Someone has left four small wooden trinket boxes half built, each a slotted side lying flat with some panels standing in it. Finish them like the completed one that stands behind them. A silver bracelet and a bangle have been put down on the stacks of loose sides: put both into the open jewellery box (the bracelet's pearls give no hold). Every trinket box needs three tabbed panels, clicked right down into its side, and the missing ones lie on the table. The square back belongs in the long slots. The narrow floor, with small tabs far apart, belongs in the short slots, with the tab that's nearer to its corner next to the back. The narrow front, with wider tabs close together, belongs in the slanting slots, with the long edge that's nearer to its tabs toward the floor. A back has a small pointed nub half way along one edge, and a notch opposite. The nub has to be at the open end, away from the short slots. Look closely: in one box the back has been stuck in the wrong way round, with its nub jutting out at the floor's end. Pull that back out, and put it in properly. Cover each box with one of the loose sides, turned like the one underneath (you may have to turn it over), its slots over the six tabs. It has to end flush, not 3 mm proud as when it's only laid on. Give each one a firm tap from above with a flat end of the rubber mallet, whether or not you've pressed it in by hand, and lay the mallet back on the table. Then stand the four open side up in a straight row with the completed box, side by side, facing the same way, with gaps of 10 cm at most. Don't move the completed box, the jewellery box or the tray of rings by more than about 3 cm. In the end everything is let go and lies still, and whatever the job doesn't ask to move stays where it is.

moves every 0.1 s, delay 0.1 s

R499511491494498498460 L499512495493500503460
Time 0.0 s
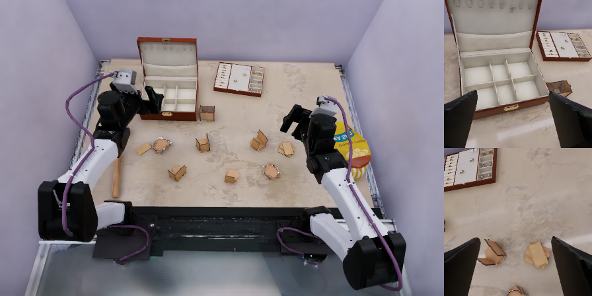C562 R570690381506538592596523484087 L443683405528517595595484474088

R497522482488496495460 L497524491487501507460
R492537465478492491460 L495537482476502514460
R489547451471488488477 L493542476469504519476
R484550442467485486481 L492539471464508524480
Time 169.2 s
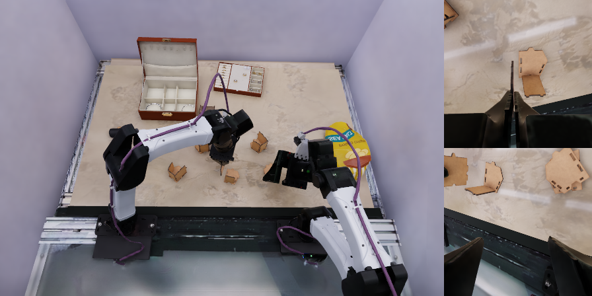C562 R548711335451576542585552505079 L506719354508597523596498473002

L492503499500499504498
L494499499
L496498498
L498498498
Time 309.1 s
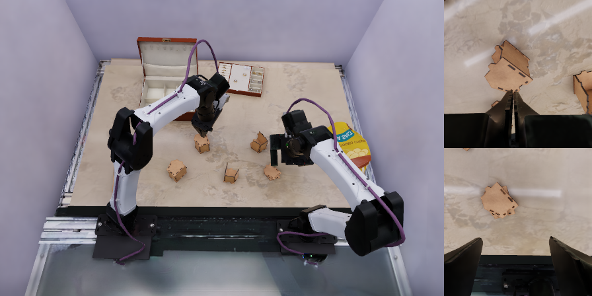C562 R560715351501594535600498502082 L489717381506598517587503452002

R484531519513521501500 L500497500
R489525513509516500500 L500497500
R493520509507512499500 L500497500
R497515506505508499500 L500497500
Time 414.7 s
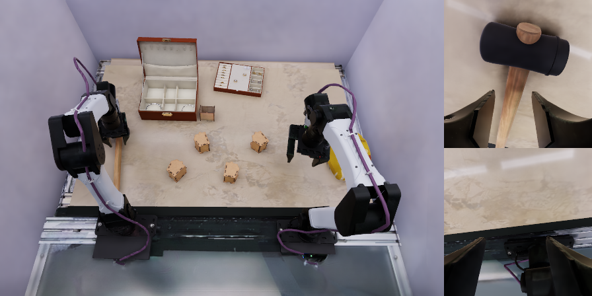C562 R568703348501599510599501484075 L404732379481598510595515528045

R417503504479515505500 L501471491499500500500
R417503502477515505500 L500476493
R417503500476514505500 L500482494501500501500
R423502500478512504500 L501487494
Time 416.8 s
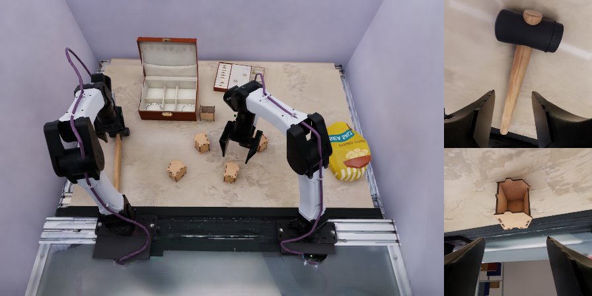C562 R518715355492596473595499469075 L404723378480597511595516528045

hold
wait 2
R496503499501499501500
R491507499
R489513498502499502500
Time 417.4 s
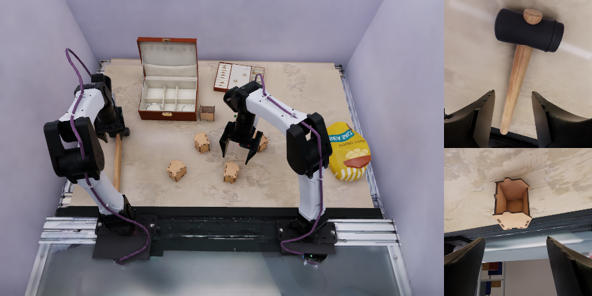C562 R518715355492596473595499469075 L404723378480597511595516528045

R488517498502499502500
R492520499
R494520501
R495518502
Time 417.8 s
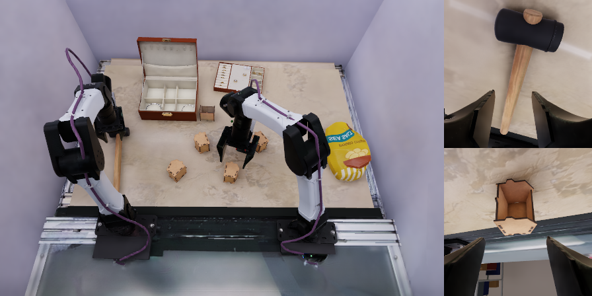C562 R516719352493596472595499470075 L404723378480597511595516528045

R496517501
R496513500502500501500
R497511500501499500500
R497506502
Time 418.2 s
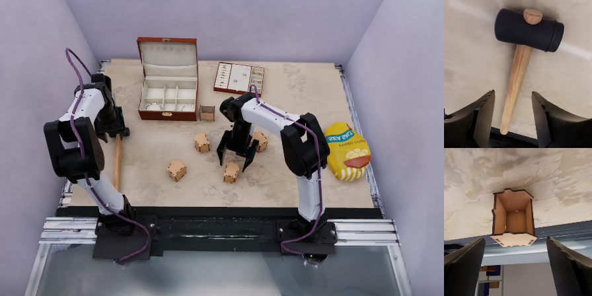C562 R516724351493596472595498470075 L404723378480597511595516528045

R498505503
R498503503
R498502503
R498502503
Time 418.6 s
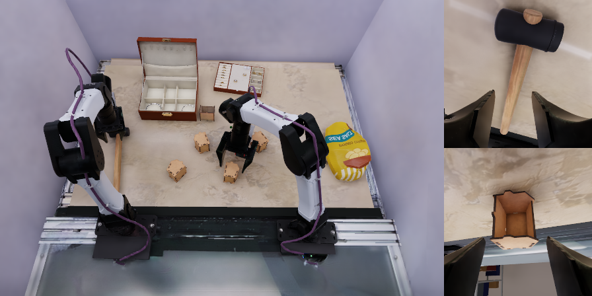C562 R516725351493596472595498470075 L404723378480597511595516528045

R498502503
R499501503
R499501502
hold
hold
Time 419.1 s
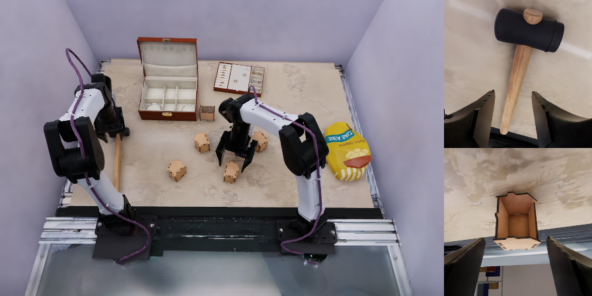C562 R515725351493596473595499470075 L404723378480597511595516528045

R501501500500500500460
R501501500500500500460
R501500500500500500460
R501501500500500500460
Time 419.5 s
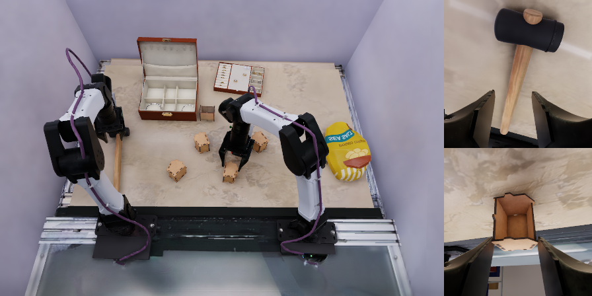C562 R515725351492596473595499470053 L404723378480597511595516528045

R501501500500500500460
R501501500500500500460
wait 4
R504491496498500499490
R506482493496500497490
R507466491496499498490
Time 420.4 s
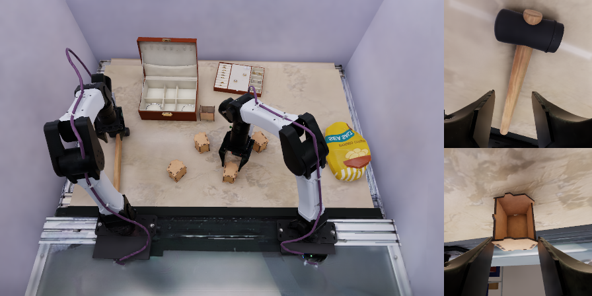C562 R515725351493596473595499470053 L404723378480597511595516528045

R506451490495498499490
R499438502499491510490
R495430512502485520490
R492442529507476534490
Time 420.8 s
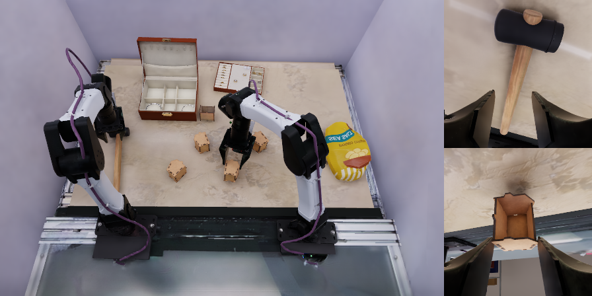C562 R515716351493595470596499473053 L404723378480597511595516528045

R493456543512470545490
R497472551517466549490
R497480556522464550490
R493484559529464549490
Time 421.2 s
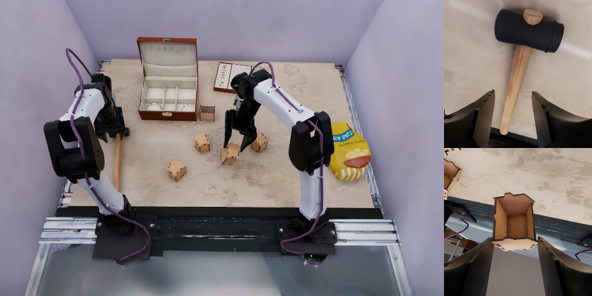C562 R515706363466590474594534496053 L404723378480597511595516528045

R491483560534464549490
R491480560539466548490
R492478561543468547490
R492476561548470544490
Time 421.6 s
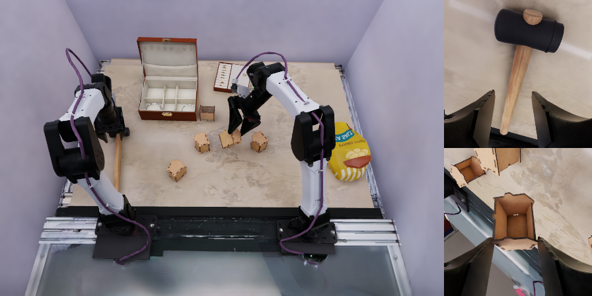C562 R516707379440577480570563532053 L404723378480597511595516528045

R493475561551472543490
R493474561554474541490
R493472562556475539490
R495472560556478536490
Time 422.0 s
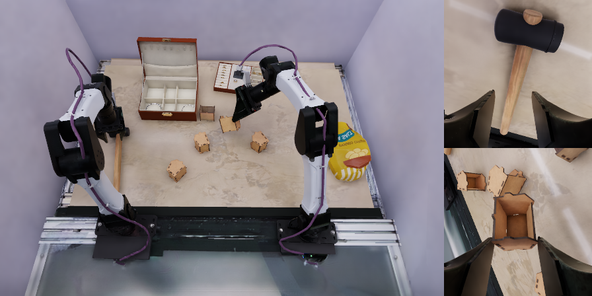C562 R517707394420559491537562569053 L404723378480597511595516528045

R496471558556481533490
R497473550550484528490
R498475543544487524490
R499492532533491517490
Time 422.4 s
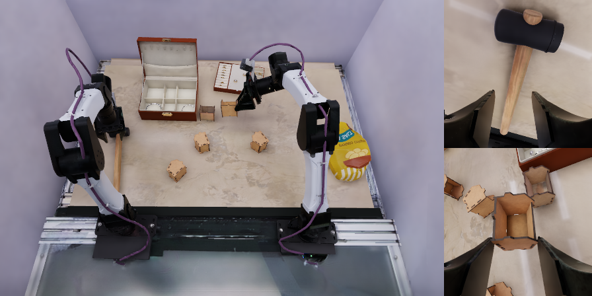C562 R517706409409541499513532594053 L404723378480597511595516528045

R499506524524494513490
R499518514515496509490
R499525508509497507490
R500524506506497507490
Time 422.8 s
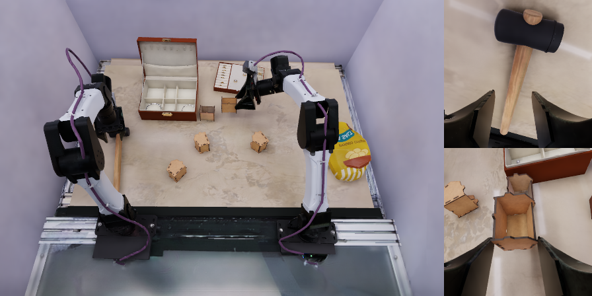C562 R517712415406534502508517598053 L404723378480597511595516528045

R500521505506497507490
R500513505506497507490
R500507504505498506490
R500500504505498506490
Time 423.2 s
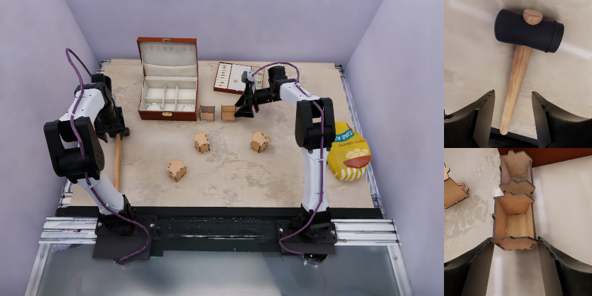C562 R518723414406535501508518598053 L404723378480597511595516528045

R501496503504498506490
R500492504504498506490
R500491504504498506490
R500490504504498506490
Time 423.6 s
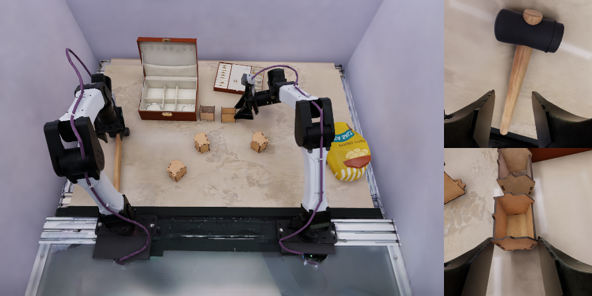C562 R518725414406535501507517598053 L404723378480597511595516528045

R501490503503498506490
R501490503503498506490
R501490503503498506490
R501490503503498505490
